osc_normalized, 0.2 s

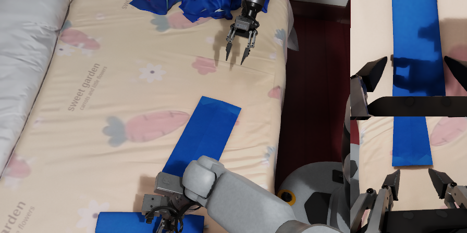R 434 -212 142, 4 71 -71, 100 -5 0, 50. L 483 383 17, 41 11 -91, 26 -97 0, 94. Camera 275 777 1005, 23 -60 -76, -93 -36 0

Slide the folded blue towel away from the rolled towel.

[0.000, 0.000, 0.000, 0.000, 0.000, 0.000, -0.01, -0.013, 0.005, 0.075, 0.001, 0.004, 0.000, -0.94]
